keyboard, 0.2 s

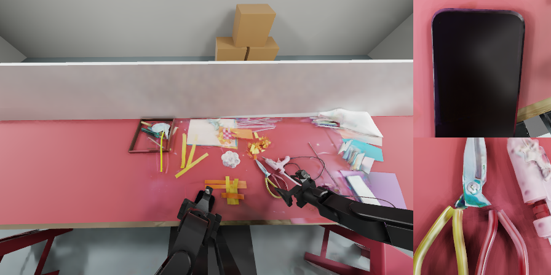R 355 557 74, -30 79 53, 86 -1 50, 100. L -22 546 -35, 7 99 16, 92 0 -39, 98. Base. Camera 632, 0 87 49, 100 0 0

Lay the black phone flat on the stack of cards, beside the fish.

L> a1 f6 s3 k1 z2
